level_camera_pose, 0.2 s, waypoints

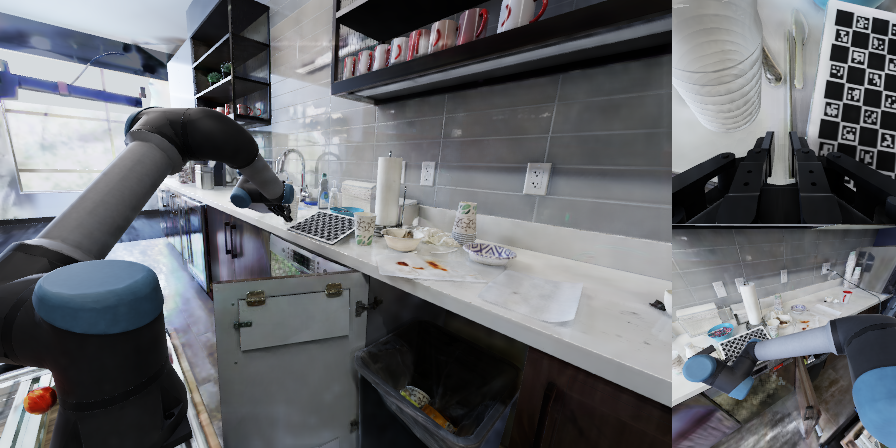R -210 250 1207, 48 76 44, 77 -12 -62, 14. Camera 294, 1 22 98, 100 -3 0
R448562552548576544577488438014

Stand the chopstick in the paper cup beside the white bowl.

R451563551547576544577488438014
